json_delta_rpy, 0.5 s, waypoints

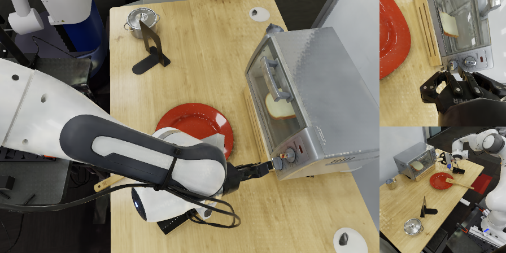R 778 -237 131, 85 32 -40, 47 -17 86, 33. Camera 580 -418 747, 1 44 -90, 100 -2 0

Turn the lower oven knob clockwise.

{"arm": {"position": {"x": 26.9, "y": 7.5, "z": -12.9}, "rotation": {"roll": -8.2, "pitch": -4.5, "yaw": 4.3}}}
